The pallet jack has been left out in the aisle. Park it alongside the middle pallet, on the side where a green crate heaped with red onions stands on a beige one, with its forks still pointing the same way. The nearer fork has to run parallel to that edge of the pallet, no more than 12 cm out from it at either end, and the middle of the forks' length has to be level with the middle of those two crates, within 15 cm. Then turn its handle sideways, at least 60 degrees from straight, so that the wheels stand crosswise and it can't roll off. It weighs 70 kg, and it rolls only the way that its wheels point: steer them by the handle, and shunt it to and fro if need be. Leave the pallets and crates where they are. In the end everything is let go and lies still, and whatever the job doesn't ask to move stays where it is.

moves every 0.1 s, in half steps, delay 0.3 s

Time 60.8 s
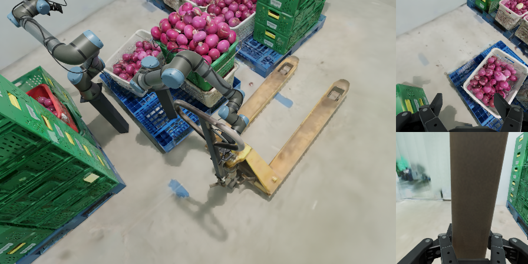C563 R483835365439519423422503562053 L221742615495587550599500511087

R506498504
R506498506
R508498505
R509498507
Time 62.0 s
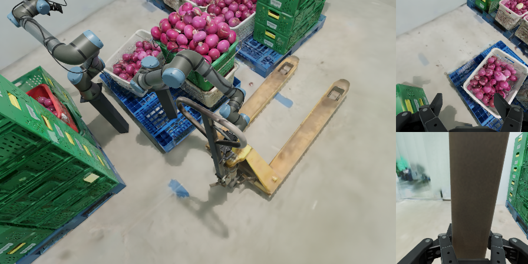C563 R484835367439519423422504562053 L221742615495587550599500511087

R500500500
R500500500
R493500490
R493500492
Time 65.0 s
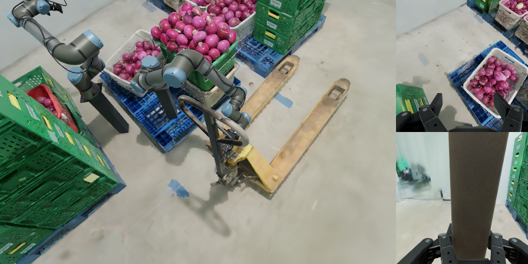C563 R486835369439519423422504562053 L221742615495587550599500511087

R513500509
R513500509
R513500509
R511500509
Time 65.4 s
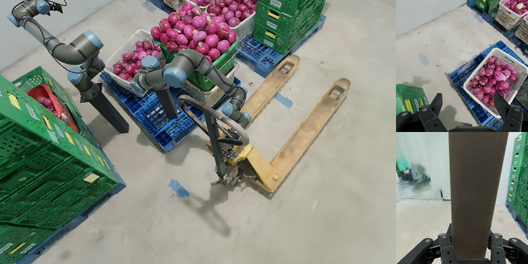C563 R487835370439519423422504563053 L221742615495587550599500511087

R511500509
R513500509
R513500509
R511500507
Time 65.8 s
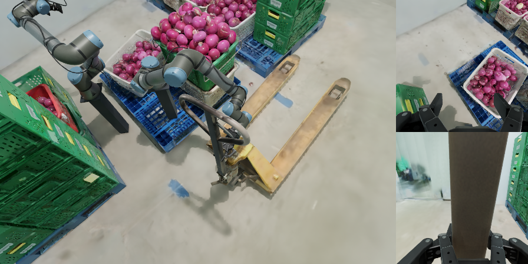C563 R487835371439519423422504562053 L221742615495587550599500511087

R511500507
R511500507
R513500509
R513500509
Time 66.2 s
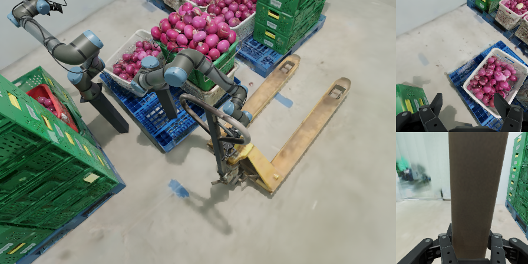C563 R488835371439519423422503562053 L221742615495587550599500511087

R513500511
R515500511
R515500511
R513500509
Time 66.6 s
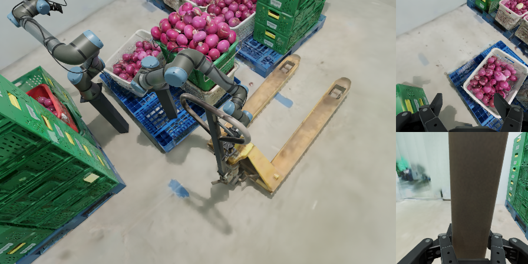C563 R488835372439519423422504563053 L221742615495587550599500511087

R511500507
R511500507
R511500507
R513500509
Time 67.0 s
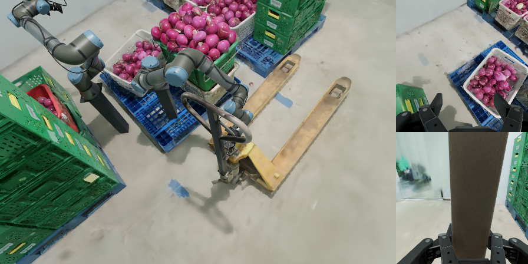C563 R489835373439519423422503562053 L221742615495587550599500511087

R513500511
R513500511
R513500509
R513500509
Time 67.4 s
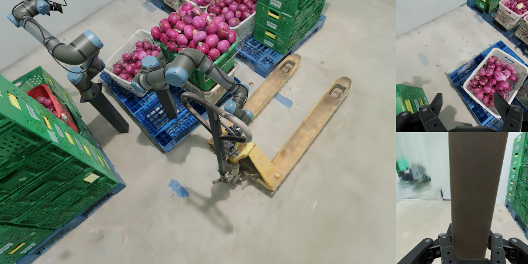C563 R490835374439519423422503563053 L221742615495587550599500511087

R511500507
R511500507
R513500509
R513500509
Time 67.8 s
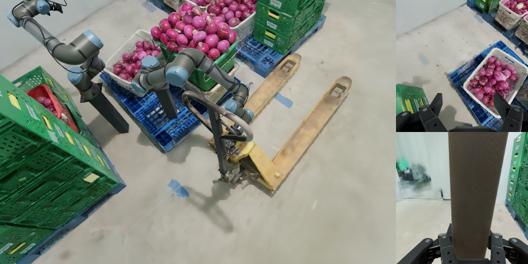C563 R491835375439519423422503562053 L221742615495587550599500511087

R515500511
R515500511
R513500509
R500500500
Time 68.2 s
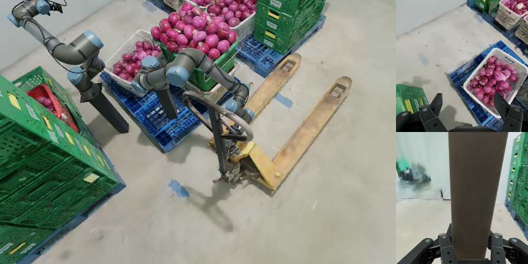C563 R491835375439519423422503563053 L221742615495587550599500511087

R500500500
R498500496
hold
hold
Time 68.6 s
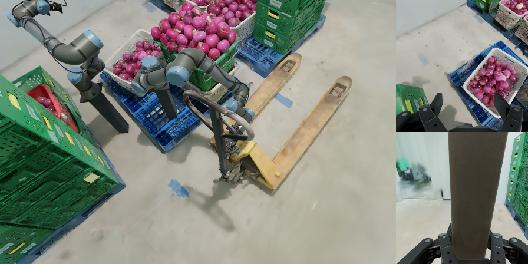C563 R492834376439519423422504562053 L221742615495587550599500511087

hold
R502500502
R504500502
R504500504
R504500504
R506500506
R506500506
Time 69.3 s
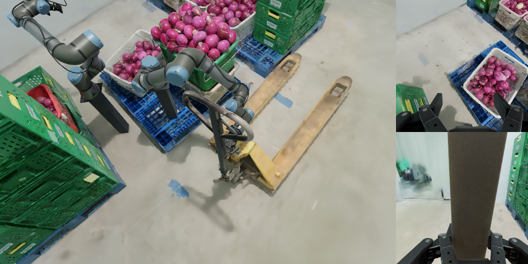C563 R492835375439519423422504562053 L221742615495587550599500511087

R506500506
R506500506
R507500508
R509500507
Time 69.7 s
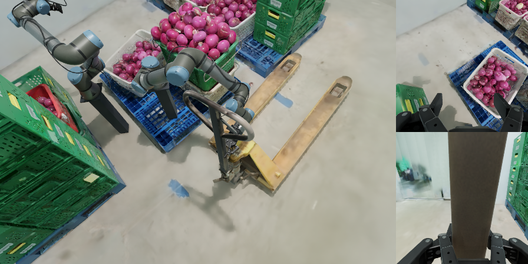C563 R492834376439519423422504562053 L221742615495587550599500511087

R509500509
R511500509
R511500509
R511500509
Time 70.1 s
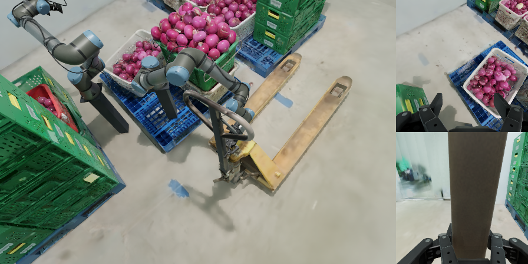C563 R492834376439519423422504562053 L221742615495587550599500511087

R511500511
R513500511
R513500511
R513500511
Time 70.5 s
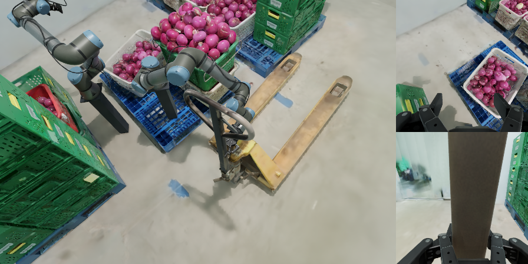C563 R492834377439519423422504562053 L221742615495587550599500511087

R513500509
R513500511
R511500509
R511500511
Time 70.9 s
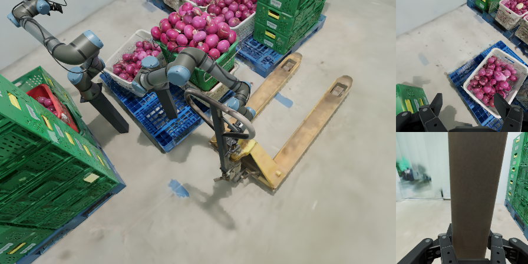C563 R493834378439519423422504562053 L221742615495587550599500511087

R513500511
R513500511
R513500511
R513500509
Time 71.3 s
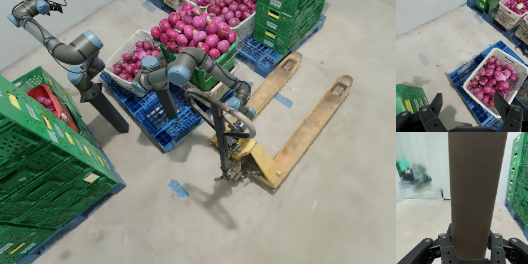C563 R494834379439519423422504562053 L221742615495587550599500511087

R511500509
R511500509
R511500509
R513500511
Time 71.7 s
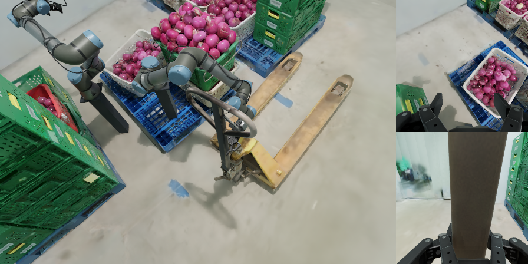C563 R495834380439519423422504562053 L221742615495587550599500511087

R513500513
R513500513
R513500511
R513500511
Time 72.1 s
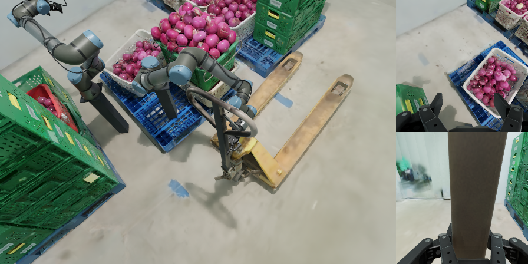C563 R496834380439519423422504562053 L221742615495587550599500511087

R511500509
R511500509
R511500509
R513500511
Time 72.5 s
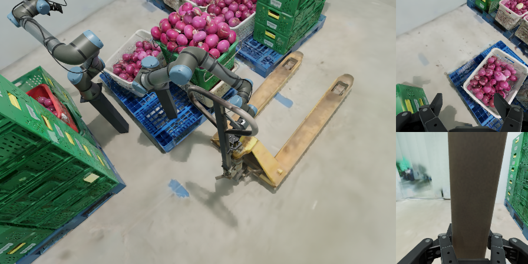C563 R497834382439519423422504562053 L221742615495587550599500511087

R513500511
R513500511
R511500509
R511500507
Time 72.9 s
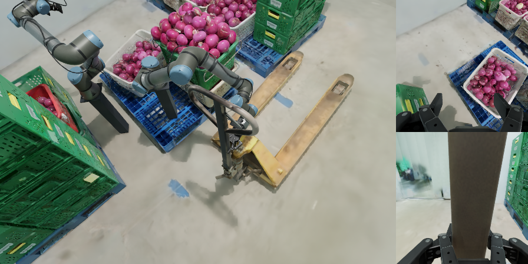C563 R497834383439519423422504562053 L221742615495587550599500511087

R511500507
R509500507
R511500509
R511502509
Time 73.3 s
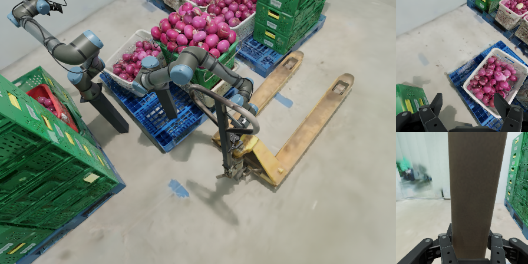C563 R498834384439519423422503562053 L221742615495587550599500511087

R513502511
R513500511
R513500511
R511502509
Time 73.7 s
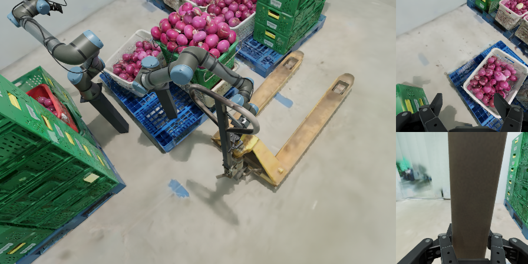C563 R498834384439519423422503562053 L221742615495587550599500511087

R511502507
R509502507
R509500507
R509502507
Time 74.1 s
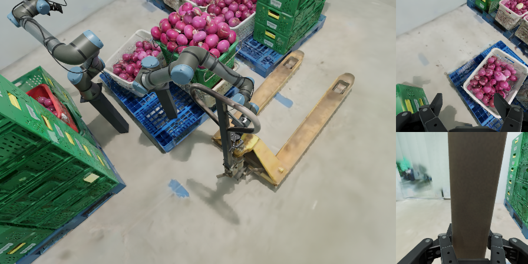C563 R499834385439519423422503562053 L221742615495587550599500511087

R509502509
R509502509
R509502507
R509502507
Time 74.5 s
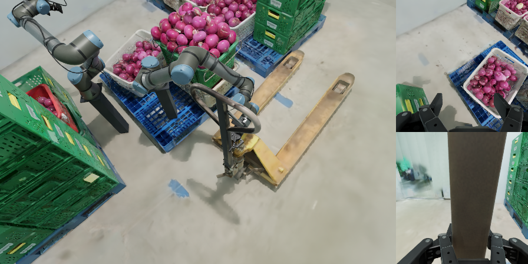C563 R500834385439519423422504562053 L221742615495587550599500511087

R509502507
R509502507
R506502506
R506502506
R506502504
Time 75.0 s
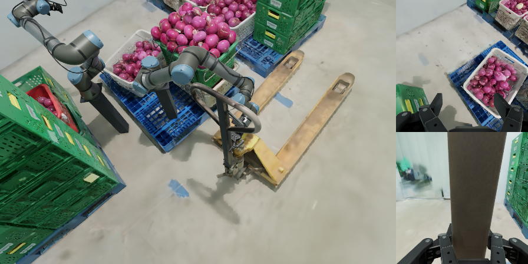C563 R500834385439519423422504562053 L221742615495587550599500511087

R504502504
R504502504
R504502504
R504502504
R504502504
R504502504
R504502504
R504502504
R502502502
R500502498502500498490
R495502490504500498490
R489504485506500496490
R482506479506502496490
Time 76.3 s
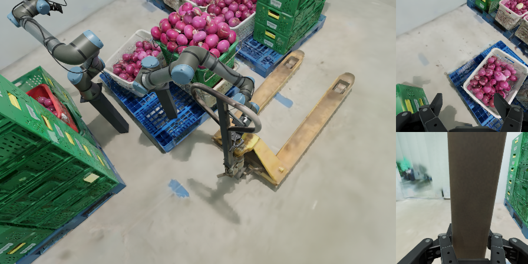C563 R500834386439519423422504562053 L221742615495587550599500511087

R478506479508502493490
R478506477508502493490
R478508477508500493490
R476508478508500493490
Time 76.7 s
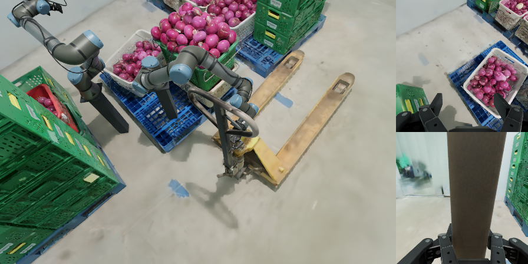C563 R498835383440523423422503562053 L221742615495587550599500511087

R476508478508500493490
R476508480510500493490
R476508478510502495490
R476510478510502493490
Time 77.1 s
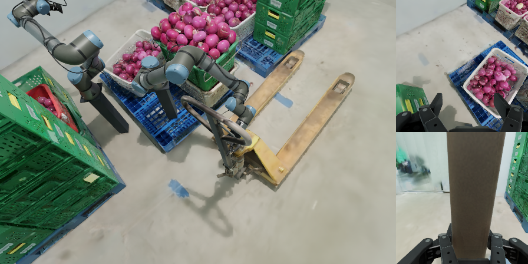C563 R495836378441529425422504563053 L221742615495587550599500511087

R476510478510502493490
R476510478510500493490
R481508483508502495490
R477510484506502496490
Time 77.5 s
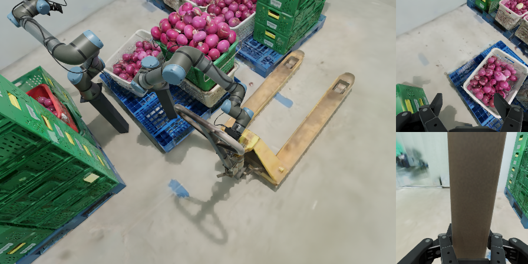C563 R491837374442535427423504563053 L221742615495587550599500511087

R475510486508504493490
R473512482507504491490
R471512484510504493490
R471512484508504493490
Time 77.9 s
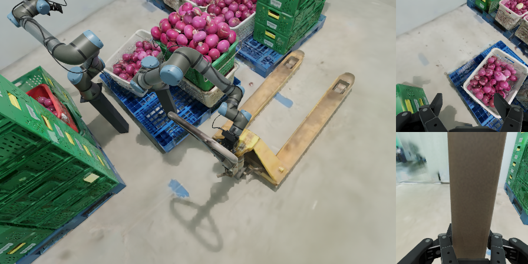C563 R487839371443540429423504564053 L221742615495587550599500511087

R477510488508504493490
R473510492506506494490
R472510498506508494490
R468512500506510494490
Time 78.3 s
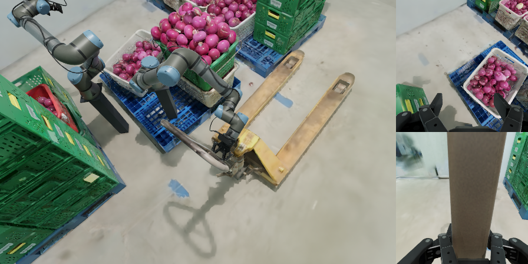C563 R484841368443545432424504565053 L221742615495587550599500511087

R466512498506510494490
R466512498506510494490
R472510500506508496490
R472508506504510496490
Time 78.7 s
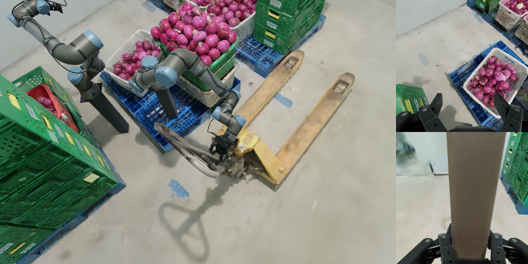C563 R478843367442550436428505569053 L221742615495587550599500511087

R473508512504512496490
R467508514504514494490
R467510514504514496490
R467508514504514496490
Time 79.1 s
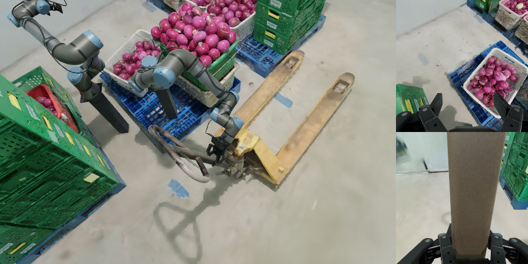C563 R474844367440554440431505573053 L221742615495587550599500511087

R473506512504510496490
R473508512504510496490
R473508514504510496490
R469510516504514496490
